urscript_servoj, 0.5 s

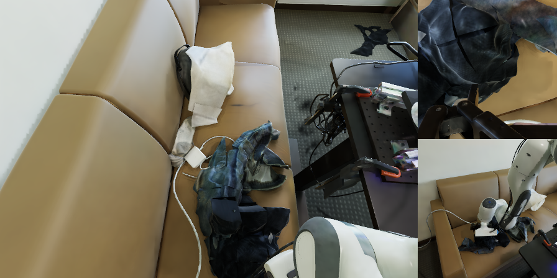R joints 44 56 -4 -108 -43 174 103, 448 420 193, 24 6 -97, 32 94 14, 89. Camera 568 312 789, 5 -44 -89, -100 -9 -1
servoj([0.7704, 0.9770, -0.0695, -1.8767, -0.7571, 3.0432, 1.8037])
rq_move(1)

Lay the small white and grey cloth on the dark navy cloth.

servoj([0.6316, 0.7834, -0.2160, -2.1928, -0.6803, 3.2419, 1.9002])
